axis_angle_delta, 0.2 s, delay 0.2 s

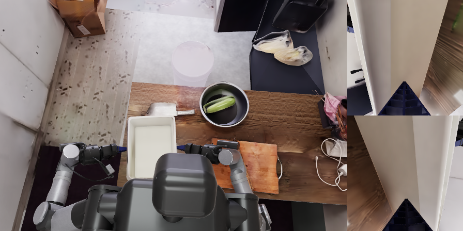R 289 -3 99, 13 86 -49, 7 49 87, 0. L 271 231 99, 23 -84 -50, -15 48 -87, 0. Camera 24 0 1335, 33 1 -94, 5 -100 0

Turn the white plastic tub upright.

right position: -0.8 1.1 -2.1; rotation: 0.24 0.89 -0.40 2.5
left position: -0.4 -0.3 -2.1; rotation: -0.48 0.85 0.22 2.1
